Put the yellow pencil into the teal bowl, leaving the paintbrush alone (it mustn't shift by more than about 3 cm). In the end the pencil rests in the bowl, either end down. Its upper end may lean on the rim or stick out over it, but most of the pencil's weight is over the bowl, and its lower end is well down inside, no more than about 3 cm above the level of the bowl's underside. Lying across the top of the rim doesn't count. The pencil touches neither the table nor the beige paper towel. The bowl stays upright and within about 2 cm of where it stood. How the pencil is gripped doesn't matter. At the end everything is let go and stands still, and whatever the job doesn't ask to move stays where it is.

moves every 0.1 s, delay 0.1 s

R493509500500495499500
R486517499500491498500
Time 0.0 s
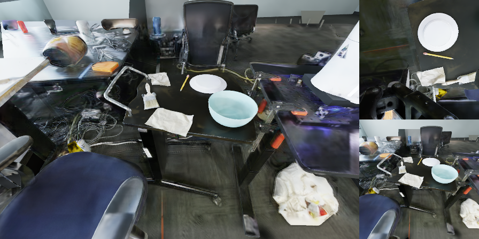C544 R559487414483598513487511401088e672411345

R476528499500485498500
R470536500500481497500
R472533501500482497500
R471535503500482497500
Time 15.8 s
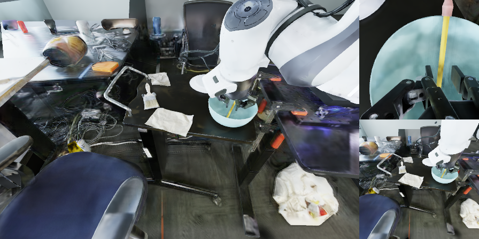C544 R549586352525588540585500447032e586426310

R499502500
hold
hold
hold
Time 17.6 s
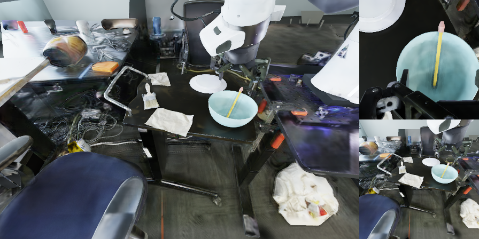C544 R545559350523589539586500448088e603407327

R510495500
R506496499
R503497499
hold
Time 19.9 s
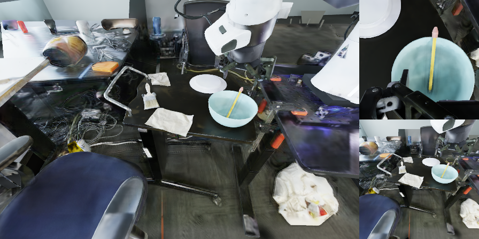C544 R548558350525588540585500447088e604406329

done
